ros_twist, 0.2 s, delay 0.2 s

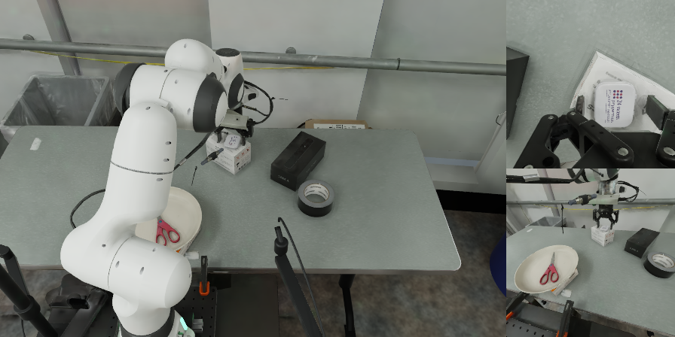R 644 -171 102, -2 0 -100, 23 97 -1, 77. Camera -421 -234 1116, 68 -1 -73, -1 -100 0

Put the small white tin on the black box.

twist: {linear: {x: -0.002, y: -0.001, z: 0.001}, angular: {x: 0.00, y: 0.00, z: 0.00}}
gripper: {position: 0.077}
